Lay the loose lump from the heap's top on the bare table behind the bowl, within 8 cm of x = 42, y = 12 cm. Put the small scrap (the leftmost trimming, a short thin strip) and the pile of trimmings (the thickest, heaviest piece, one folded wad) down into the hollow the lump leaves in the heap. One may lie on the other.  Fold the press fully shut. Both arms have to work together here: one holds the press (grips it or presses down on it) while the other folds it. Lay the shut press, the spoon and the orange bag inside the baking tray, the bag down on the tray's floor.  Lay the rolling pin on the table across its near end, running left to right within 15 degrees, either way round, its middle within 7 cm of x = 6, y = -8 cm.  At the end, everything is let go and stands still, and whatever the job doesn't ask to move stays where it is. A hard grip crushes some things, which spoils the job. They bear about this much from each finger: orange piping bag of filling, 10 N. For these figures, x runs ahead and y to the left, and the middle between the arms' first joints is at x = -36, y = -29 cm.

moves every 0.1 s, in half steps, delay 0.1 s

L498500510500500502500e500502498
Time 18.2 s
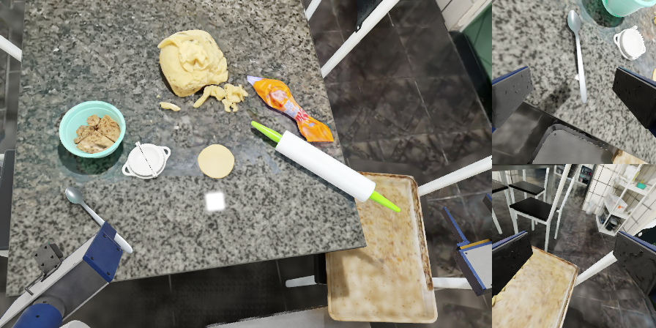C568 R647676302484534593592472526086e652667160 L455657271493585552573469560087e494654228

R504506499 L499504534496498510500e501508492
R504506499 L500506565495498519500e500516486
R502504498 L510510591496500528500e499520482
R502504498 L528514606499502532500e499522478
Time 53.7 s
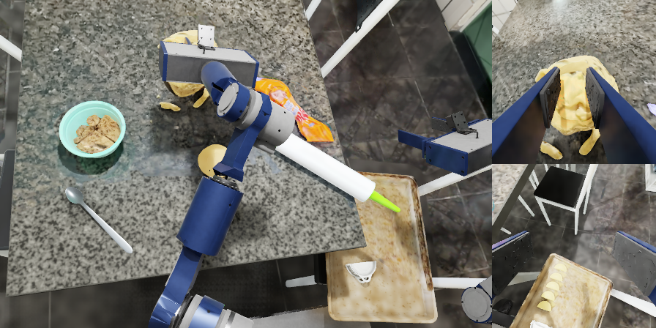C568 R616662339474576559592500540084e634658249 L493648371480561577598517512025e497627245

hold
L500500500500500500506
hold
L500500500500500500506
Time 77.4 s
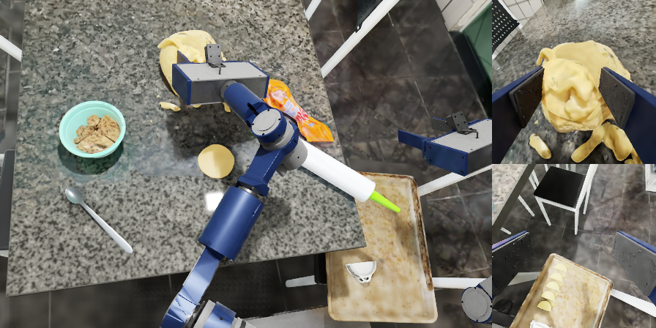C568 R616662339474576559592500540084e634658249 L493655369461553575592524531055e501628244

L498502500500500500492
L498502498500500500492
L498500500500498500495
L498502500498498500495
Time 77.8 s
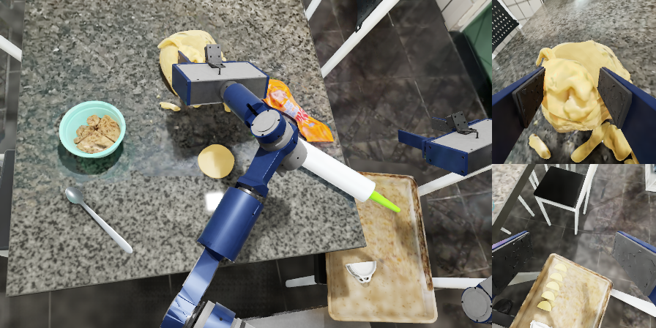C568 R616662339474576559592500540084e634658249 L493655369461553575592523531053e501628244

L500500500500500500506
hold
hold
hold
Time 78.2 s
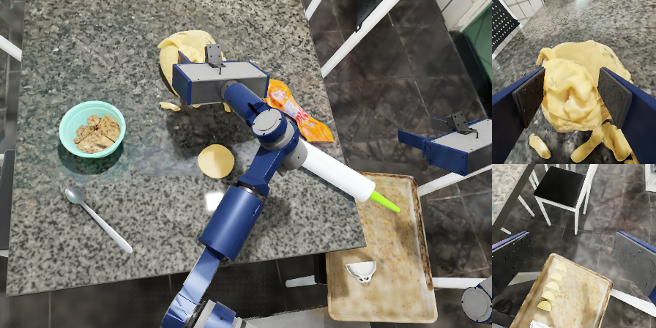C568 R616662339474576559592500540084e634658249 L493655369461553575592524531053e501627244

hold
L502496500
L506494503
L504496503
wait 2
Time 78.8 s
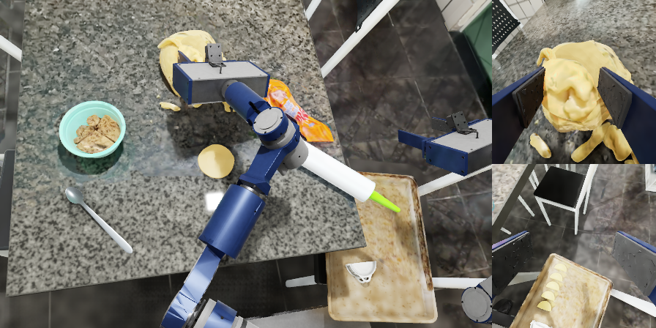C568 R616662339474576559592500540084e634658249 L493655369460554575592524532053e501626244

L502494500
L502492500
L500496500
hold
hold
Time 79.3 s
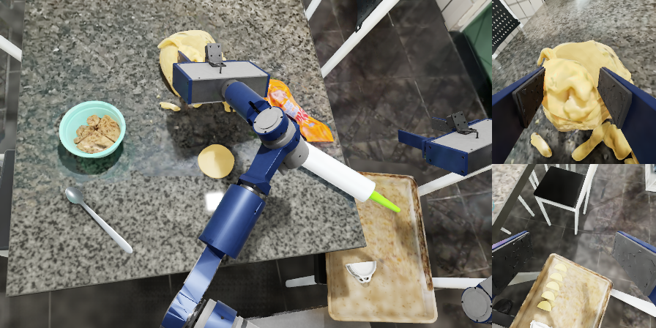C568 R616662339474576559592500540084e634658249 L493655369460554574592524532053e501626244

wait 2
L502494500
L502492500
L502492500
L502492498
L500494500
hold
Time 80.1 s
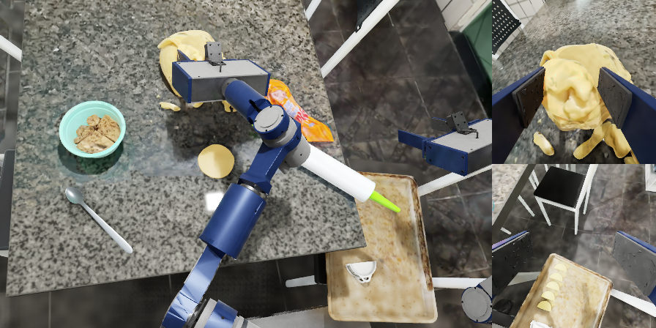C568 R616662339474576559592500540084e634658249 L493654369460554574592524532053e501626245

hold
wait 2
L502488498
L503478496
L501476496
